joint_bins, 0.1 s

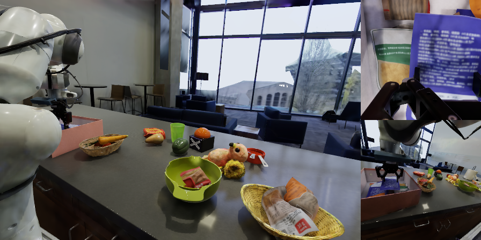R joints 29 37 26 -87 -18 119 54, 457 527 83, -1 -2 -100, -8 100 -2, 67. Camera -127 -444 382, 89 39 -23, 41 -91 4

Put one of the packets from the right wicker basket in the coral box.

128 129 128 128 128 129 128 191
